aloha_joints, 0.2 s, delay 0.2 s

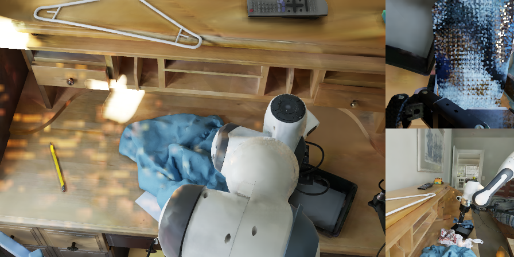R joints -7 2 2 -140 0 157 -13, 538 -52 158, 22 -4 -98, -14 99 -7, 81. Camera -188 -26 1352, 54 14 -83, 26 -97 0
[-0.124, 0.040, 0.030, -2.451, -0.006, 2.733, -0.220, 0.98]

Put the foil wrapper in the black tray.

[-0.181, 0.124, -0.018, -2.475, 0.020, 2.974, -0.202, 0.49]
